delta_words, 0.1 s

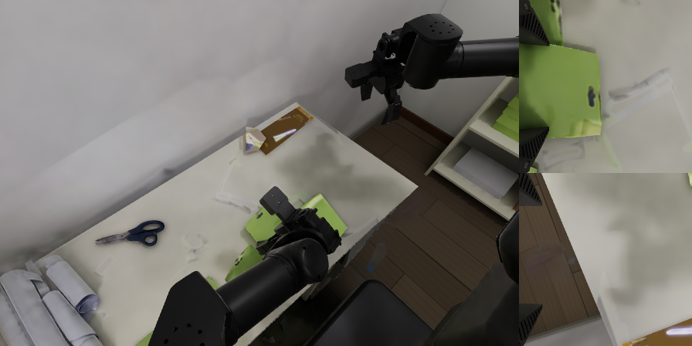R 357 610 647, 13 99 4, -31 0 95, 108. L 36 756 316, -34 90 27, 69 4 72, 93. Camera 775, 0 82 57, 100 0 0

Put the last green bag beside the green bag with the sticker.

R right 0 tipaway 0 L right 35 up 4 near 26 tipaway 1 cw 4 tipright 2 close 4
